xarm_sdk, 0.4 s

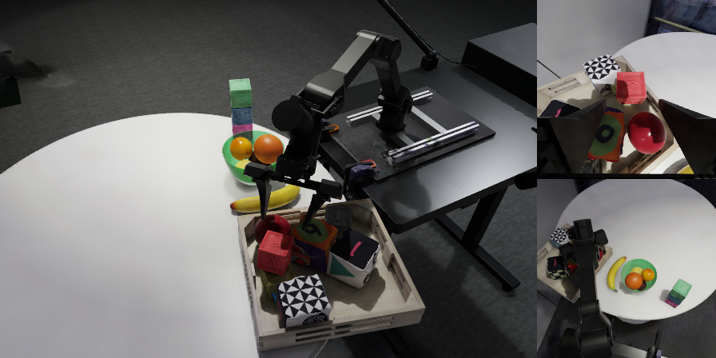R 533 292 127, 55 50 -67, 67 -74 0, 77. Camera 822 775 741, -35 -65 -67, -88 47 0
arm.set_servo_cartesian([533.0, 292.4, 127.3, -179.9, -48.1, 42.0])
arm.set_gripper_position(757)

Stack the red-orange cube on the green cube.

arm.set_servo_cartesian([539.9, 298.2, 119.0, -180.0, -48.2, 42.5])
arm.set_gripper_position(753)
